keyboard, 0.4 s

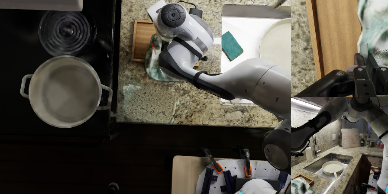R 83 1312 312, 2 100 7, -16 7 -98, 9. Camera 1400, 0 100 7, 100 0 0

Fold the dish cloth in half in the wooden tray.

> d5 w51 i4 x9
